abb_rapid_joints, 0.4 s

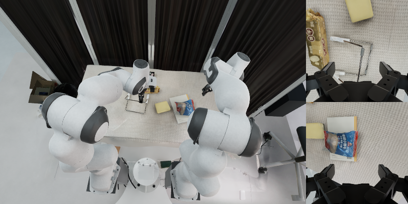R joints -64 -6 45 -132 16 119 -92, 453 -367 230, -7 20 -98, 32 -92 -21, 85. L joints 12 0 -36 -139 2 138 17, 440 59 163, -1 3 -100, -100 -4 1, 85. Camera -122 -34 1190, 45 1 -89, 7 -100 2
T_ROB_R: MoveAbsJ [-63.8,-6.1,44.6,-131.6,15.7,118.6,-92.5], vmax, fine, tool0;
T_ROB_R: g_MoveTo 84.7;
T_ROB_L: MoveAbsJ [12.4,0.2,-36.4,-139.1,2.0,138.1,17.2], vmax, fine, tool0;
T_ROB_L: g_MoveTo 85.0;

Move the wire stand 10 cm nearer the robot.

T_ROB_R: g_MoveTo 84.9;
T_ROB_L: MoveAbsJ [15.7,-6.1,-34.8,-144.0,-5.5,138.8,33.9], vmax, fine, tool0;
